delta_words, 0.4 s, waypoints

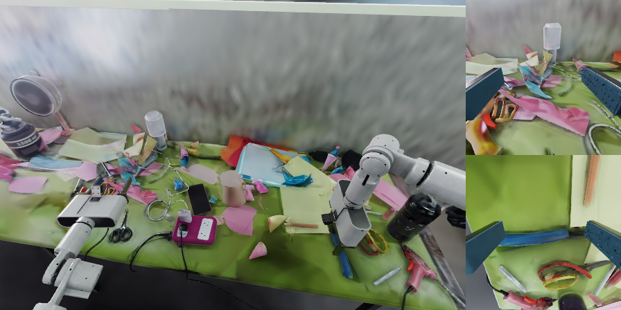R 320 660 357, 1 100 0, 11 0 99, 94. L -414 584 523, 0 13 99, 100 1 0, 94. Base. Camera 730, 0 66 75, 100 0 0

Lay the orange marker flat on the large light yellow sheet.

R right 0 L right 0 tipaway 0 B516511503
